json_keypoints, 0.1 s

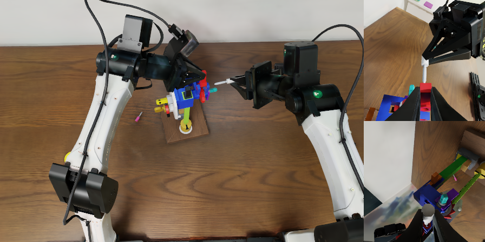R 415 -107 299, 51 61 -60, -68 -15 -72, 11. L 416 -14 334, 7 -91 -41, -90 -24 36, 10. Camera 50 42 932, 38 -1 -93, -3 -100 0
{"right": {"points": [354.2, -181.0, 371.1, 425.8, -105.1, 309.8, 405.0, -109.7, 287.6]}, "left": {"points": [407.5, 94.9, 383.2, 402.7, -17.9, 339.8, 429.9, -10.8, 328.8]}}

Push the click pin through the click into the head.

{"right": {"points": [354.3, -181.0, 371.2, 422.1, -105.9, 305.9, 408.6, -108.9, 291.5]}, "left": {"points": [404.1, 91.5, 381.5, 404.0, -19.4, 334.6, 422.0, -14.5, 327.4]}}
